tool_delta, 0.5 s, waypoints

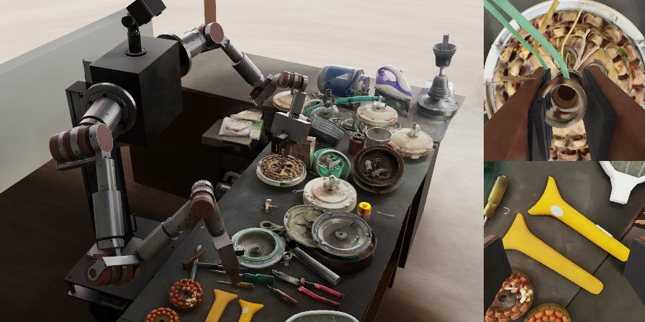R -28 1133 1096, 26 96 -8, 28 -16 -95, 72. L 166 1183 1790, -25 91 -32, -77 2 64, 16. Camera 1313, 0 56 83, 100 0 0

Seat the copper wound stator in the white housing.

R498500501500500500500 L498500505500500500484
